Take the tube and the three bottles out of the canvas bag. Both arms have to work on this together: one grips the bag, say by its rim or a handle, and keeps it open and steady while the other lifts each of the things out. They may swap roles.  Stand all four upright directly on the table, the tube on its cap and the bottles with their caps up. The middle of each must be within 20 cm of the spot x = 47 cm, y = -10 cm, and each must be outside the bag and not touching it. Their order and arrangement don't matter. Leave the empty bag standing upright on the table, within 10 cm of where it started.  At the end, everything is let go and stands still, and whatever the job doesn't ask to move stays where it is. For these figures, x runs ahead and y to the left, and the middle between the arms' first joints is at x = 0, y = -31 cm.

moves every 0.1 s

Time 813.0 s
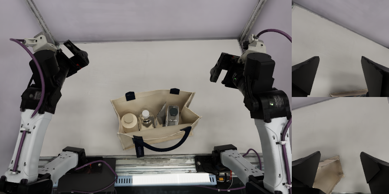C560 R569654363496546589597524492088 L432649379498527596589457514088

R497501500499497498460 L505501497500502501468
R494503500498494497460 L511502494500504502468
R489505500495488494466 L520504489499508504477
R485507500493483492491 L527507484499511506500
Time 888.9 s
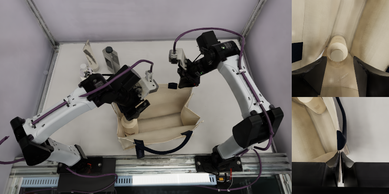C560 R531680363429571503517512598004 L488686339544587521545498411055

L501513503502504498500
L499512502502504499500
L500510503502503499500
L500508503502503499500
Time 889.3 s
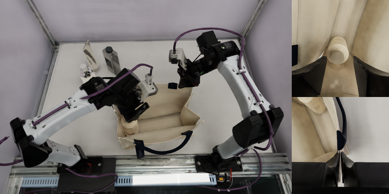C560 R531680363429571503517512598004 L488690339545587520544498410055

L500509502501503499500
L500509502501503499500
L500508502501503499500
L500505502
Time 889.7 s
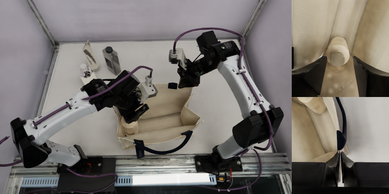C560 R531680363429571503517512598004 L488693339545587519543498410055

L500502502
hold
hold
hold
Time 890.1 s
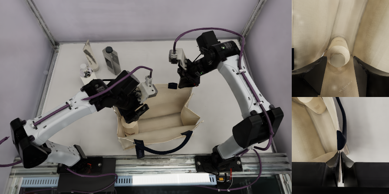C560 R531680363429571503517512598004 L488693340546587520542498409055

hold
hold
hold
hold
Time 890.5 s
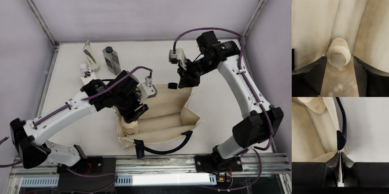C560 R531680363429571503517512598004 L488693340546587519541499409055

hold
L496509499
L493516499
L492517499
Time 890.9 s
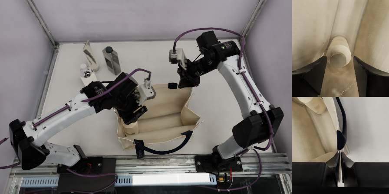C560 R531680363429571503517512598004 L486696339545587519541498409055

L495514501
L498510502
L498510501
L498509501
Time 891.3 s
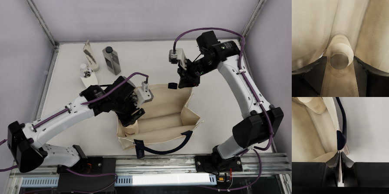C560 R531680363429571503517512598004 L484700339545587519541498409055

L499507501
L499507501
L498508501
L498508501
